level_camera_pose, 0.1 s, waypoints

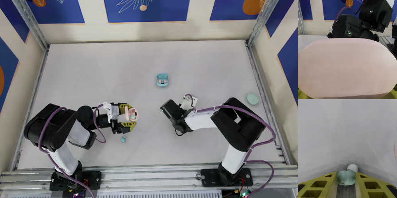R 165 945 498, 29 65 70, 91 4 -41, 20. L -77 820 399, 99 0 17, 17 -1 -99, 58. Camera 959, -1 86 51, 100 2 0
R541736375529565570591504459020 L481705350599500517517499401058

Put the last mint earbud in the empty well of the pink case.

R541736374529565570591504459017 L481705350599501517517499401048
